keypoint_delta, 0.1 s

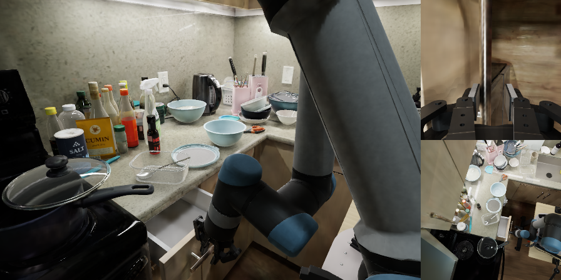R -1 497 423, -21 96 17, 76 27 -60, 26. Camera 420, 0 39 92, 100 0 0

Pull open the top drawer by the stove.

R513499491505504496498500501
